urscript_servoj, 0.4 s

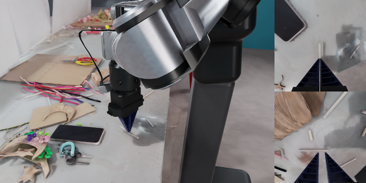R joints -58 -44 61 -114 -63 89 53, 282 -90 37, 0 0 -100, -91 -41 0, 18. L joints -40 77 -59 -136 61 78 53, 210 251 39, 0 0 -100, -56 -83 0, 4. Camera 71 831 520, 16 -85 -50, -98 -19 0
servoj([-1.0202, -0.7727, 1.0665, -1.9841, -1.1082, 1.5503, 0.9251]) # right
rq_move(210) # right
servoj([-0.6912, 1.3454, -1.0237, -2.3666, 1.0727, 1.3649, 0.9184]) # left
rq_move(245) # left

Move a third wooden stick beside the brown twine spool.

servoj([-0.9696, -0.7266, 1.0874, -2.1605, -1.0300, 1.6351, 1.2729]) # right
rq_move(209) # right
rq_move(255) # left
